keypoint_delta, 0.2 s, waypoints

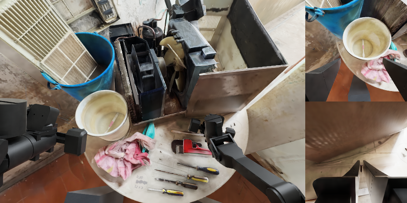R 268 687 232, 21 70 68, 96 0 -28, 4. L -253 435 130, 10 84 54, 98 0 -19, 85. Camera 728, 0 89 46, 100 0 0

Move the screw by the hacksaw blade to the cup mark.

R600486501512508488499514483 L500500501504501497495501498
